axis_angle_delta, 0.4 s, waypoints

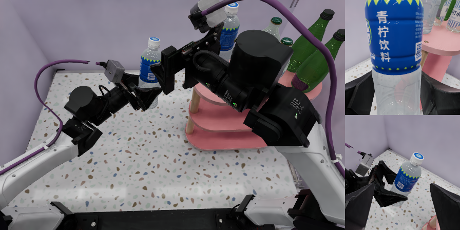R 268 -50 529, 77 64 -3, 64 -77 0, 86. L 339 3 364, 60 -78 18, -80 -58 15, 62. Camera -84 -36 838, 55 -3 -84, -4 -100 2

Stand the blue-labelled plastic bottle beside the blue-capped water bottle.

right position: -0.2 0.0 0.2; rotation: 0.33 -0.36 0.87 0.7
left position: -0.9 -1.6 6.9; rotation: -0.48 -0.82 -0.33 13.7; gripper: 2.1
